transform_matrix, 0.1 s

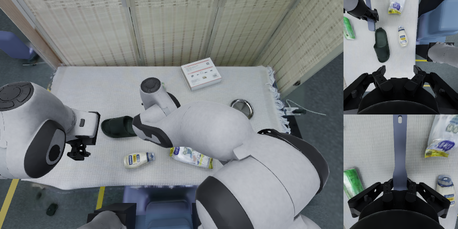R 497 36 87, 2 0 -100, -100 5 -2, 32. L 326 255 307, -2 1 -100, -100 0 2, 85. Camera 187 -24 903, 38 -2 -93, 0 -100 2
right matrix: -0.048 -0.999 0.017 0.497 -0.999 0.048 -0.003 0.036 0.002 -0.017 -1.000 0.087; gripper: 0.032
left matrix: 0.003 -1.000 -0.017 0.326 -1.000 -0.003 0.008 0.255 -0.008 0.017 -1.000 0.307; gripper: 0.085

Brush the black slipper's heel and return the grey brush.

right matrix: -0.038 -0.999 -0.004 0.492 -0.999 0.038 -0.001 -0.003 0.001 0.004 -1.000 0.099; gripper: 0.000
